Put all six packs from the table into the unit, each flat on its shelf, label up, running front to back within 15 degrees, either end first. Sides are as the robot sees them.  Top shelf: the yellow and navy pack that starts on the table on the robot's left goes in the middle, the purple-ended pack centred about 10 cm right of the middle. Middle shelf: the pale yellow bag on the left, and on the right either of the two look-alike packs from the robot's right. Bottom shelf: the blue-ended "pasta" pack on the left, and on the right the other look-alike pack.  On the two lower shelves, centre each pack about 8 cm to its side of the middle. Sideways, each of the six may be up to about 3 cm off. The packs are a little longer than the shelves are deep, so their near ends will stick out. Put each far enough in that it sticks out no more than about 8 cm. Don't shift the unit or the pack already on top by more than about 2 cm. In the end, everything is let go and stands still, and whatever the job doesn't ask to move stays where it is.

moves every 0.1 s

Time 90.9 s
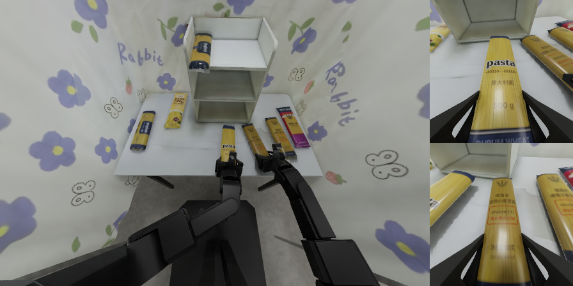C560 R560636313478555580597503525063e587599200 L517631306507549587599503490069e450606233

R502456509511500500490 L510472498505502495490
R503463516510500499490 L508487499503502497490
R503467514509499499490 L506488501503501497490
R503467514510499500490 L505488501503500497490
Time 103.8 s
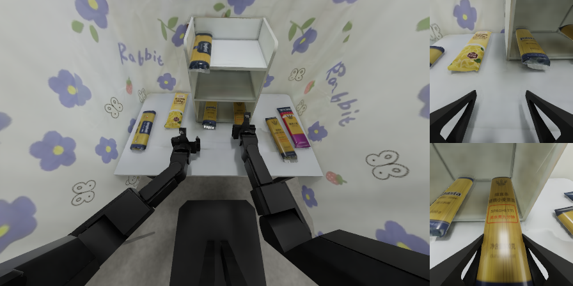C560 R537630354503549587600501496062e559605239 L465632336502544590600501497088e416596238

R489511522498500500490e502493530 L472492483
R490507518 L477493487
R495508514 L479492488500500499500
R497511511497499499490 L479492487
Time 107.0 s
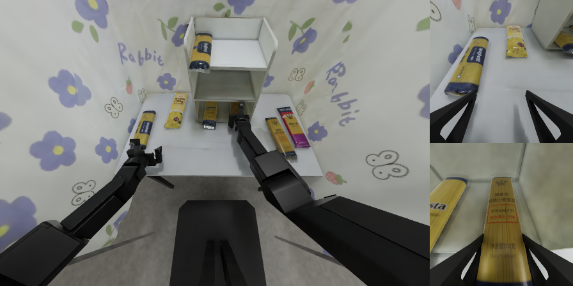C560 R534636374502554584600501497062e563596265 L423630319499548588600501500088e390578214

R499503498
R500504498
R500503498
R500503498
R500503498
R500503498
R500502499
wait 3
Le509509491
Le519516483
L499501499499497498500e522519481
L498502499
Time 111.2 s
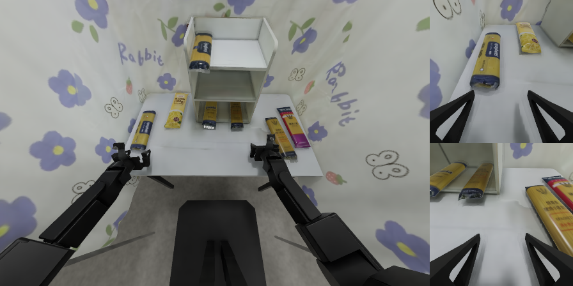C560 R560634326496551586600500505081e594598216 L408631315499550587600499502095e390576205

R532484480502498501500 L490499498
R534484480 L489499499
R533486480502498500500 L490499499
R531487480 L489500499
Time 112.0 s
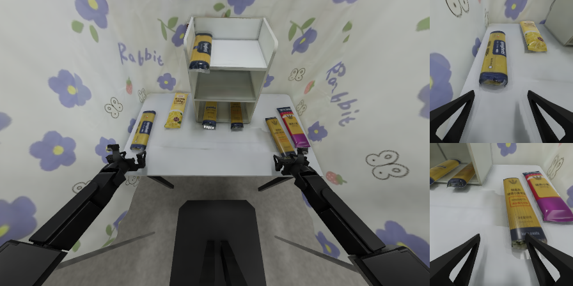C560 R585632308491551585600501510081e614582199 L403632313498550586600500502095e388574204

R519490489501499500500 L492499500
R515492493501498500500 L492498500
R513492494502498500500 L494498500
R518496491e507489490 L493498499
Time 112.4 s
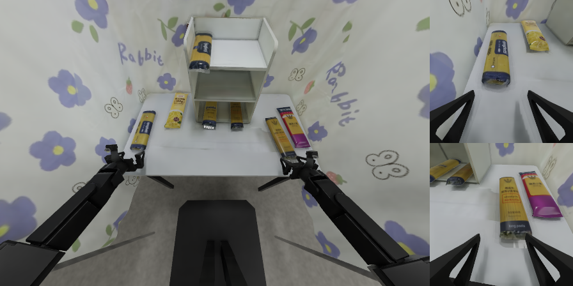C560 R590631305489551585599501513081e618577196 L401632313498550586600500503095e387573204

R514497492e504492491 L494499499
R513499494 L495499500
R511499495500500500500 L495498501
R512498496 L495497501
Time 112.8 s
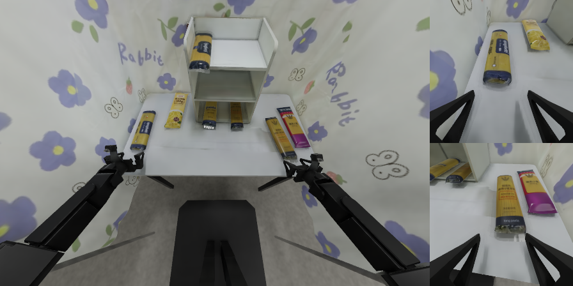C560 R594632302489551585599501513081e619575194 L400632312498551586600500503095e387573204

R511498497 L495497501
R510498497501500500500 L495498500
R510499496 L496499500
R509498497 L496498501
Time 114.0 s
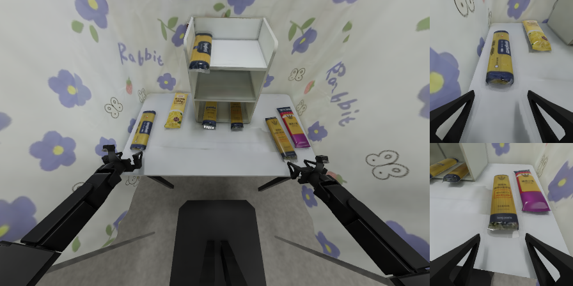C560 R597632301489551585599501513081e621573193 L399632312498550586600500503095e386572204

hold
R499498501
hold
R500507513500499500514 L499507513
R499514525500498500514 L497515526500501500500
R501519536500499499509 L494519537
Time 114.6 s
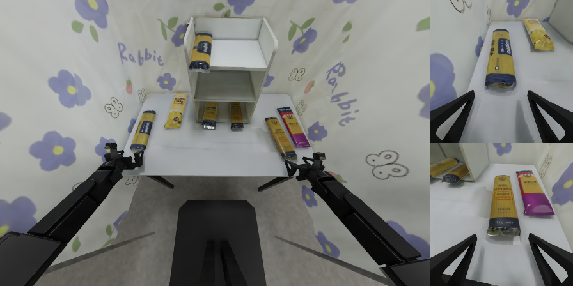C560 R597633307487550586599501515093e621575198 L398634318499551586600500501095e387573209

R501516524 L497514526
R498516522 L501515522
R492517525 L503513525
R490514534 L503511532
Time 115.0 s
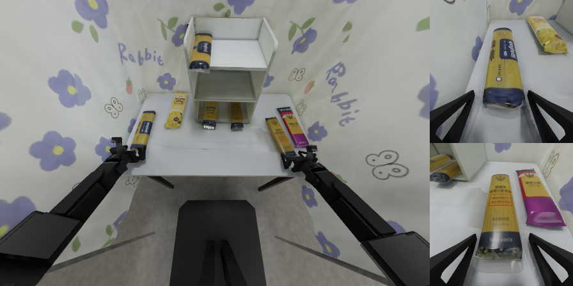C560 R597637317487551585599500515094e619579207 L396639327498550586600500502095e389577218

R493508529 L503506527
R496509520 L503507520
R495509516 L504507517
R493507515 L505504518
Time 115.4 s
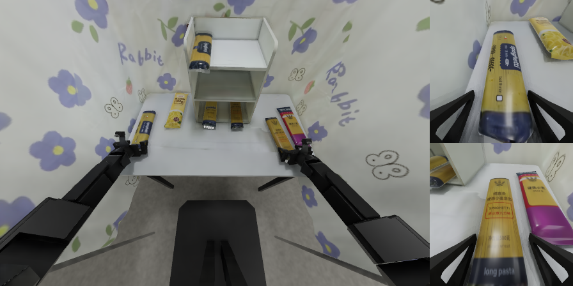C560 R597638325488550585599500514094e618582214 L396640335498550586600500502095e391579225

R493504514 L505502516
R493505511 L505502513
R494506509 L506502512
R493506509 L506502512
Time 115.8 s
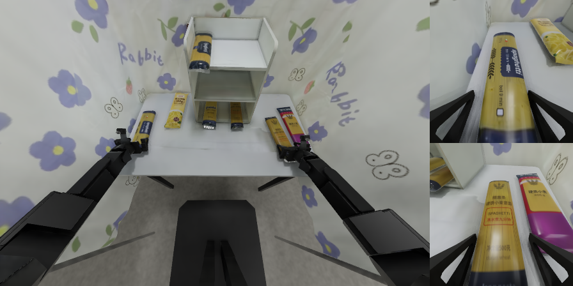C560 R597638329488550586599500514094e617583218 L395640338498550586600501502095e391580229

R493506509 L507502512
R492506509 L506502511
R492507506 L506503509
R492507503 L506503506
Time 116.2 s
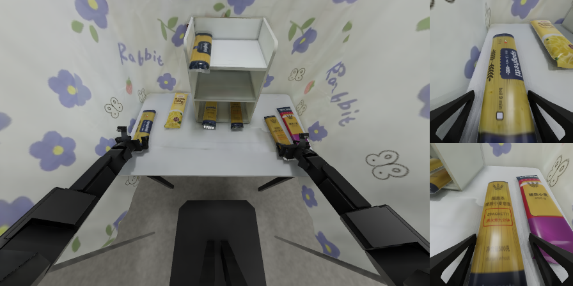C560 R596638331488550586599500514094e616584220 L395640341498550587600500502095e392580231

R493507501 L507503504
R493507501 L507503503
R493507501 L507503503
R493507501 L507503503
R493507500 L507503502
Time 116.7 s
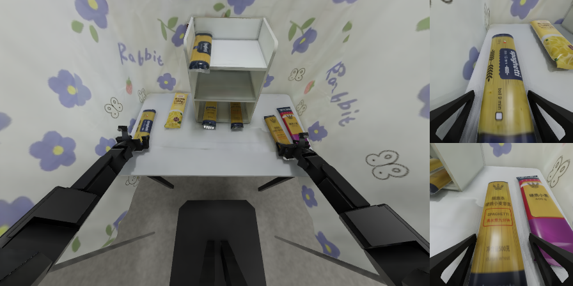C560 R596638332488550586599499514094e616584220 L396640342498550587600500502095e392580231

R494507499 L505503501
R494507499 L503503500
R494507498 L502502500
R495507498 L502502500
R495507498 L502502499
R494508495497500501496 L502502498
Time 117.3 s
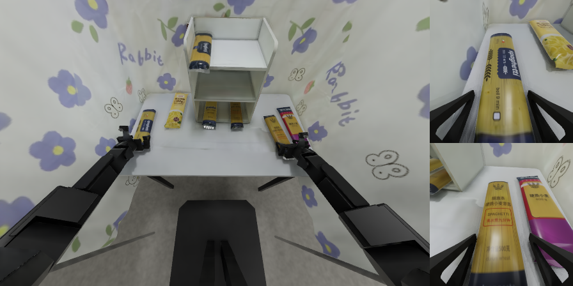C560 R596638332488550586599499514094e616584220 L397640342498550586600500502095e393581232

R494508492495500500500 L503502497
R493506493497500501500 L502501498
R493502495
R495500498
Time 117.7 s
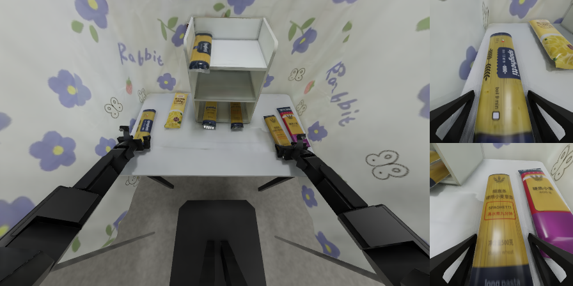C560 R595641330489554584599500514091e615585220 L397640342498550586600500502095e393581232

R497498500 L502500498
R497498500 L502500498
R497497500
R498498500
R497498499
R498498500
R498498500
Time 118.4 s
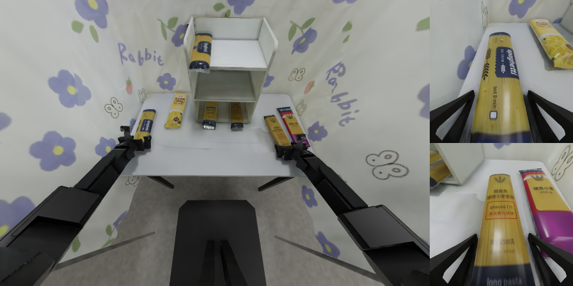C560 R595641330488554584599500514091e615585220 L398641342498550586600500502095e393581232

L497499500
L497498500
L497498500
L497498500
L498499501
L498499500
L497499500
L498500500
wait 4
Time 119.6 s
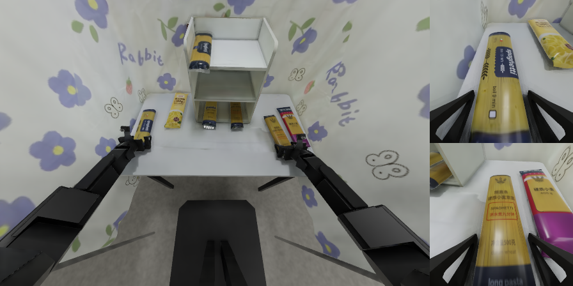C560 R594640330488553584599500514091e615585220 L398641342499550586600500502095e393581232

R500501500500500500460 L499500500500500500460
R500501500500500500460 L499500500500500500460
R500501500500500500460 L499499500500500500460
R501500500500500499462 L500500500500500500460
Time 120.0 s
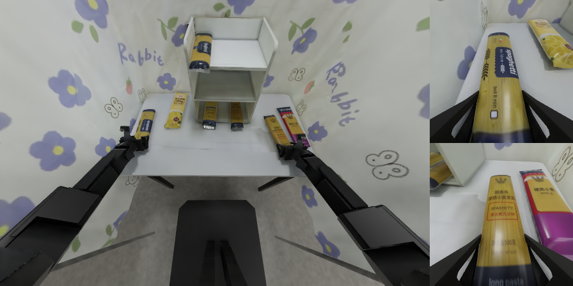C560 R594640330488553584599500514069e615585220 L398640342499550586600500501070e393581231

R501501500499500499462 L500500501500500500460
R501501500500500500462 L500500500500500500460
L500500501
hold
R501490500 L500489500
R501478500 L500478500
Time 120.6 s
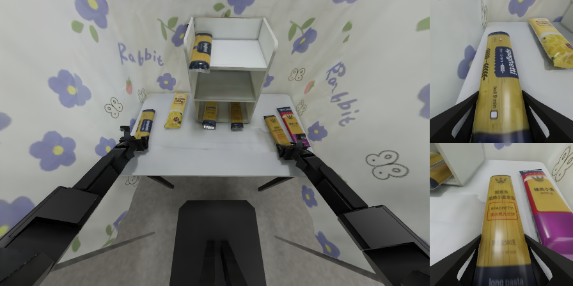C560 R594640329488554583599501514069e616584219 L398640341498552585600500502070e392580230

R500462495503499500490 L500461495504501500490
R502448491507499500490 L500447493508501500490
R504453499508499500490 L502453500509501500490
R501464510508498500490 L504465509508502500490
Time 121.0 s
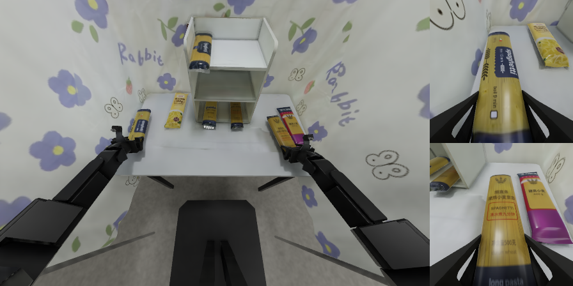C560 R594632323488555583599501513069e618581212 L397632335498552586600501502070e389577223

R499475513507498500490 L505477512506502499490
R500479512506499500490 L503482510505501500490
R501480511505499500490 L501482510504500500490
R500481511505499499490 L501482510504500500490
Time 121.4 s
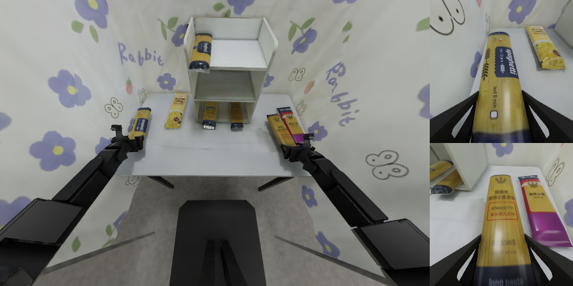C560 R594630324487553584599502514069e618581213 L398631336498551586600500502070e389577224

R501482510505500499490 L502484509504501500490
R501487507503500499490 L500487508504501500490
R501495503 L498492505
L498497502
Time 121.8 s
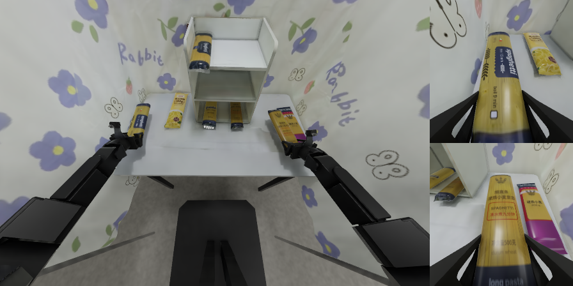C560 R594626327487550585599501515069e619581213 L398627338499548588600500501070e388577224

hold
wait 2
R494496495 L508487502
R488491490 L517475504
R484489489501498501490 L520472505
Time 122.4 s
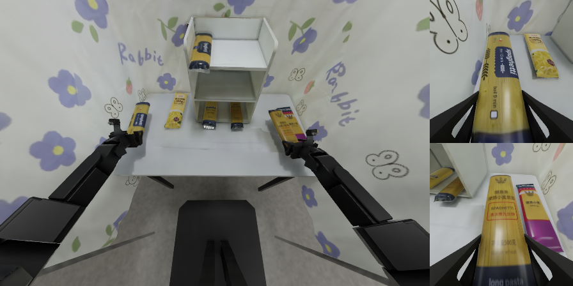C560 R593624325488551585599500514069e619581212 L400622339498549587600500502070e388577224

R481488486501497502490 L523470505503501500490
R482487485 L521472504
R480485483 L525467506
R483489488 L523473506503502499490
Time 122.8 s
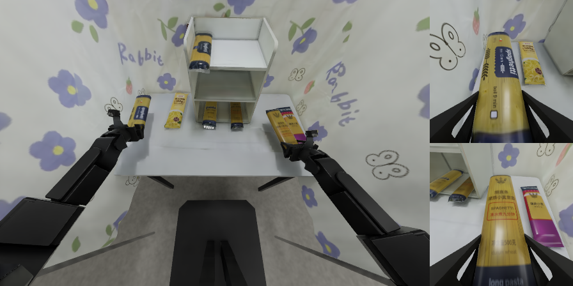C560 R587619321486551585599500516069e619580208 L407611341497548588600500503070e388577225

R482488489 L523474506504502499490
R482488487500499501490 L523476503
R476486483 L528471505
R480489487 L526476505503502499490
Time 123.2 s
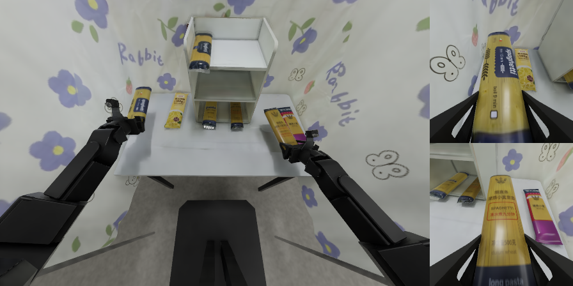C560 R582614317486550585599499517069e618580206 L412601343496547588600501504070e389577228

R479489488 L527476505503502499490
R478489487500499501490 L526478503
R472487484500497502490 L531472505
R476491486500497503490 L527476504503503499490
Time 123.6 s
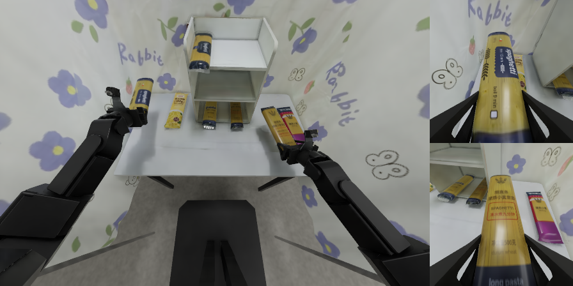C560 R576609314485550585598499518069e617581204 L419591344496546589600501504070e390578232

R478490489 L525477504503502499490
R477490489500499501490 L524479503
R470487488500497502490 L531472505502502499490
R474489490500497503490 L527475504504503499490
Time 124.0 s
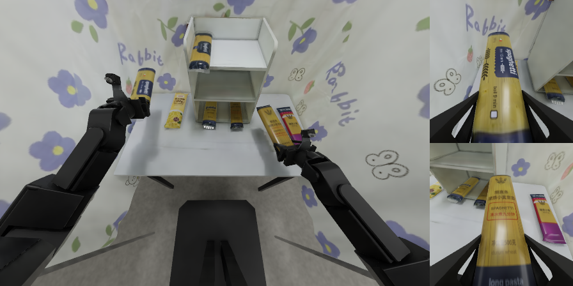C560 R569604311484550585598499520069e615582203 L426581346496544590600501504070e392579239

R477489493501499503490 L525478503503502499490
R476488494500499502490 L524480503
R469485494500498503490 L531472506
R475485497502498502490 L527475505503503499490
